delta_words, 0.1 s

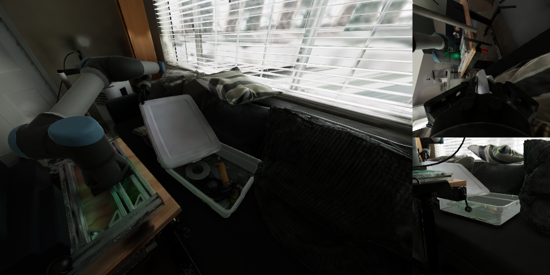R -484 415 981, 7 44 -90, -19 89 42, 14. Camera 905, -4 61 79, 100 6 0

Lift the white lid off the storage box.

R left 2 down 5 away 2 tipnear 2 ccw 3 tipleft 7 open 40
